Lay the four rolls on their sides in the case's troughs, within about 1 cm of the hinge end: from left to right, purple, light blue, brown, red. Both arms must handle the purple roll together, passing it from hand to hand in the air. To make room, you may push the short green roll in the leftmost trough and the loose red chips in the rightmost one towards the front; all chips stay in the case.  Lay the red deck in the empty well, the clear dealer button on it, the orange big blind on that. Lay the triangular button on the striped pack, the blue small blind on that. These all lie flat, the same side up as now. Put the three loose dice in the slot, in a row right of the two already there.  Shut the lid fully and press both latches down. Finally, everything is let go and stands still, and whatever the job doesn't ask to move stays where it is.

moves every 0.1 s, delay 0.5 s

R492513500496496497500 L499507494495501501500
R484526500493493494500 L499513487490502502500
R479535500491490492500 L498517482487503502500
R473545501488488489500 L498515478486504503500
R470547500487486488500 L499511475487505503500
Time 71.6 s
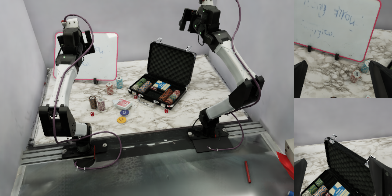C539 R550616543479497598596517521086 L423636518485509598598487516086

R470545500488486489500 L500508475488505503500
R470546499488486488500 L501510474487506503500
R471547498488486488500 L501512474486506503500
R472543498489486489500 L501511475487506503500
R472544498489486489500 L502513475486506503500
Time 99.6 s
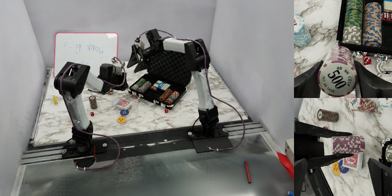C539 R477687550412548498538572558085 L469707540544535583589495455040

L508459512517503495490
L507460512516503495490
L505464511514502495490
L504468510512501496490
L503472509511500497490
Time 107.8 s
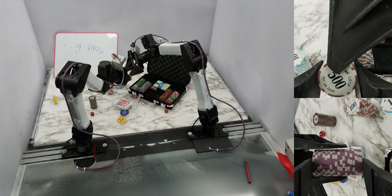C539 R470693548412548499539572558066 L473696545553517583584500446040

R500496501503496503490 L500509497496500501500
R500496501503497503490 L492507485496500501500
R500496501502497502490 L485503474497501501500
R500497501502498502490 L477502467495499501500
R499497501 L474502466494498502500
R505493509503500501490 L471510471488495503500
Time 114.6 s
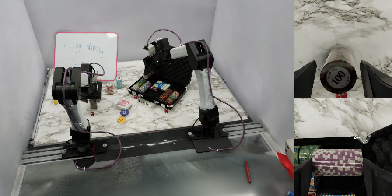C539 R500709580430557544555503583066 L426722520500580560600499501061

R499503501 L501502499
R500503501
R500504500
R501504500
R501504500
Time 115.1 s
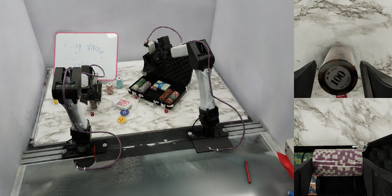C539 R498704581427552545554501584066 L426725519500581559600499501061

R500504500
R500504500
R500504500
R501504500
R501504500
R500504500
R500504500
R500504500
R501504500
R501503500
R500503500
R500503500
R500503500
R502505503 L500500500500500500460
R503507505 L500500500500500500460
R503511505 L500500500500500500460
R503513504 L500500500500500500461
R502514503 L500500500500500500461
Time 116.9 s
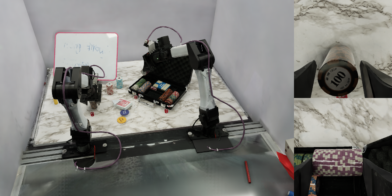C539 R498704581427551546554501584066 L426725519500581559600500500061

R501516502 L500500500500500500461
R501520500 L500494501502500500490
R502525497 L500488502503500500490
R503524495 L500479502503500500490
R504519495 L500470502503500500490
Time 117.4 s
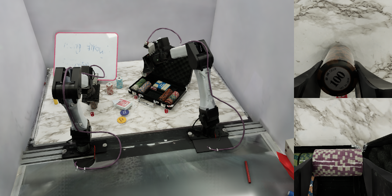C539 R498707582428552545554502584066 L426725519500581559600500500040

R502512494 L500458505504500500490
R500508492 L500446510505500500490
R498508488 L504440518508502500490
R497508485 L508441519510503499490
R499506487 L518452519513506498490
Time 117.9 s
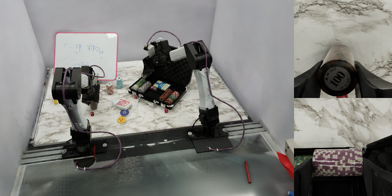C539 R498712584428551546554501584066 L426725517500582557600500500040

R498502489 L526461519515509496490
R497499491 L537466525520512494490
R498498492 L542467531525513493490
R498498492 L546468537529514491490
R499498493 L548469538531515490490
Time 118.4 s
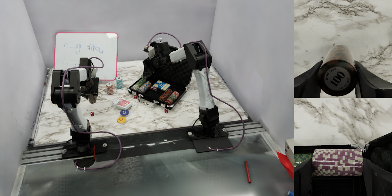C539 R498714583428552546554502584066 L426713518500582558600500500040

R500498493 L549465541532515489490
R500497495 L550461544534515488490
R500498497 L552459546534515488490
R500496499 L553460545534515488490
R500497499 L551462542533515488490
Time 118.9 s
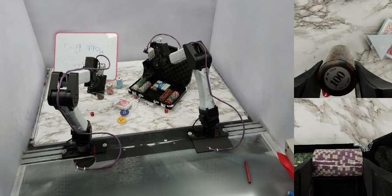C539 R498715582428551546554501584066 L438710522512574567599497484040

R500497499 L546460538531514488490
L540457535530512489490
L529455529526509490490
L526456524524508491490
L524459521522508492490
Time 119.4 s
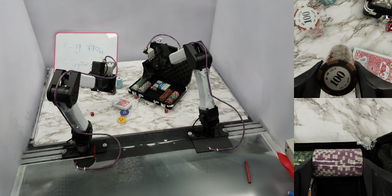C539 R498715580428552546554501584066 L454709531530555578594496467040

L524463519520507493490
L523466517519507493490
L521466516518507494490
L519465516518507494490
L519465515518506494490
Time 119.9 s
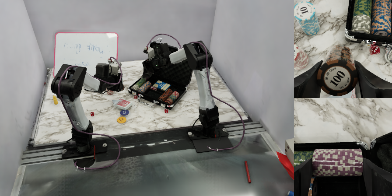C539 R498714580428551546555501584066 L463707538541539582590496457040

L520465515518506494490
L518465513517506494490
L514465512515505494490
L511465511514504495490
L510465510514503495490
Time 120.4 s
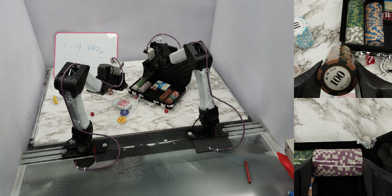C539 R498715580428552546555501584066 L467707541546532583588497452040

L509466510514503495490
L509466510513503495490
L508468510513503496490
L507473508511502497490
L505476508509501497490
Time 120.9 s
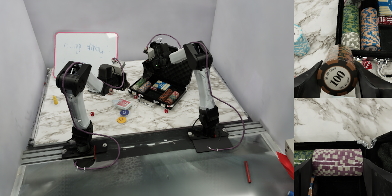C539 R498715580428552546555501584066 L470706542549529582586497450040

L504481507507500498490
L502486506505500498490
L501490504503500499490
L500496502
hold
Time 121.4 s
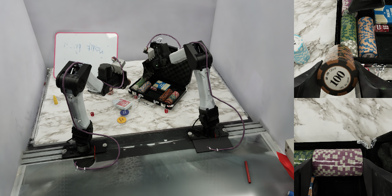C539 R498715580428552546555501584066 L471702543551522583585498448040

L499503499
L499503499
L499503499
L499503499
L499503499
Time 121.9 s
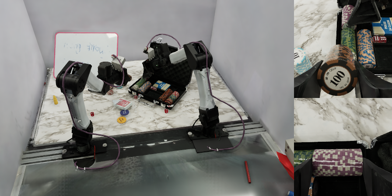C539 R498715580428552546555501584066 L472697545552516584585500447040

L499503499
L499503499
L499503499
L499503499
L499502499
L499502499
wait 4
R497500501501499500490
R495500501
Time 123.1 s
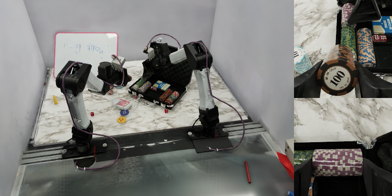C539 R498714580428552546555501584066 L472698545552517584585500447040

R496504501500498500490
R497509500
R498512499498499498490
R499517499498499498490
R499520499497499497490
R500522498497500497490
R500521498497500497490
R501520498497500497490
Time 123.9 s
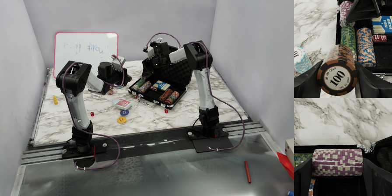C539 R497713581427551546554501584066 L472698545552517584585500447040

R501519498497500497490
R501519497497500497490
R501519498497500497490
R501518498497500497490
R501513498498500498490
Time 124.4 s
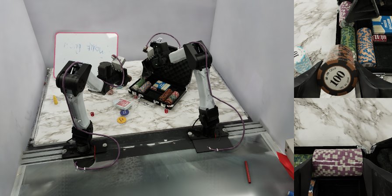C539 R496713581427551545553501585066 L472698545552517584585500447040

R500506498
R500502498
R500502498
R500502498
R500502498
R500502498
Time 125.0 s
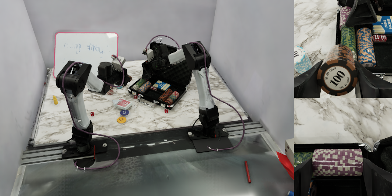C539 R497717581428553544553502585066 L472698545552517584585500447040

R500502498
R500502498
R500502498
R500502498
R501502498
R501502498
R501502498
R501502498
R500502498
R501502498
R501502498499500499514
R501502498499500499509
R501502498499500499509
R504502501
R506502501
R505502501
R505495501500501500500
R505488502502501501500
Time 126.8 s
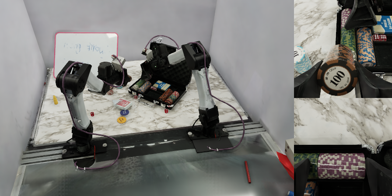C539 R495717580427553544552502585076 L472698545552517584585500447040

R504477501502501503500
R502467499502501504500
R498458494499500506500
R495453490495500507500
R490456484487500508500
R485459479480499508500
R481461474476499509500
R481464468472498509500
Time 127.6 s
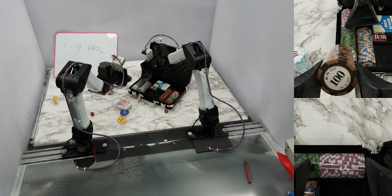C539 R495714579427552544552501585076 L472698545552517584585500447040

R482468465470498509500
R483469465469498508500
R482470465469498508500
R482472465469498507500
R483480466470498506500
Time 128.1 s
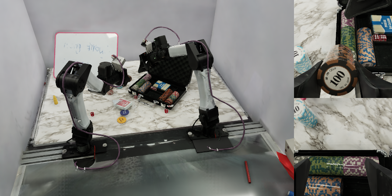C539 R491702574422552535550519584076 L472698545552517584585500447040

R485488470473498505500
R488495475476498504500
R491500484481499502500
R492501488486499501500
R492501491490500501500
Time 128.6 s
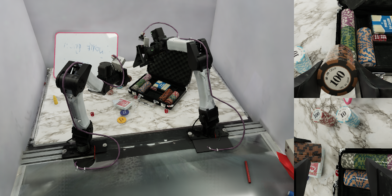C539 R484689562415551516544549575076 L472698545552517584585500447040

R492502491492500501500
R492503491493500501500
R493504492493500501500
R493506493494500501500
R494505494495500501500
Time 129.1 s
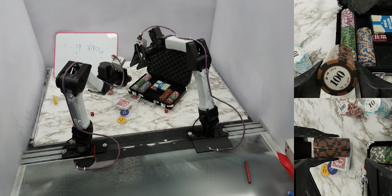C539 R480686554413549504540566564076 L472698545552517584585500447040

R495503497496500501500
R497502499
R498501501
R498502501
R498502501
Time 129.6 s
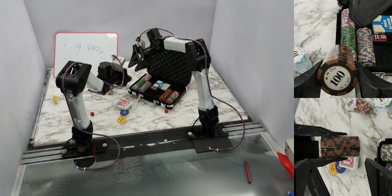C539 R478687551413549500540570559076 L472698545552517584585500447040

R498502502
R498502502
R499502501
R499503501
R499503501
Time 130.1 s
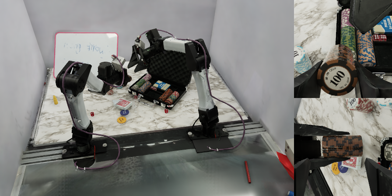C539 R477687550413549499540571558076 L472698545552517584585500447040

R500503501
R500502501
hold
hold
hold
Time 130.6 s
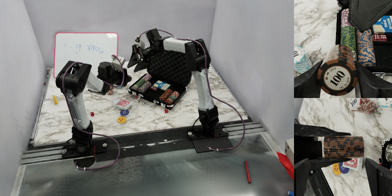C539 R477687550412548499539572557076 L472698545552517584585500447040

R494505499501500501510
R489509498501500501510
R487512498501500501507
R487514497
R489514498
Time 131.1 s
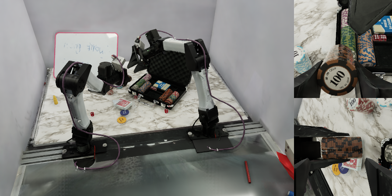C539 R477688550412548499539572557076 L472698545552517584585500447040

R492512500
R493511501
R494511501
R495512501
R496514500501502498500
